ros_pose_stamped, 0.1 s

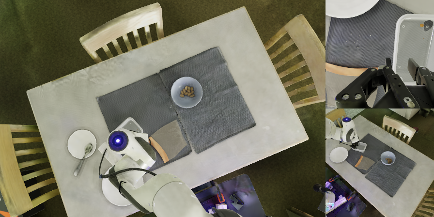R 525 157 96, 0 0 -100, 93 36 0, 35. Camera 451 32 1294, 13 -5 -99, -38 -93 0
pose: {position: {x: 0.5250, y: 0.1567, z: 0.0959}, orientation: {x: 0.566, y: 0.824, z: -0.001, w: 0.002}}
gripper: {position: 0.0345}

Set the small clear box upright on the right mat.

pose: {position: {x: 0.5250, y: 0.1569, z: 0.0929}, orientation: {x: 0.567, y: 0.824, z: -0.002, w: 0.001}}
gripper: {position: 0.0337}
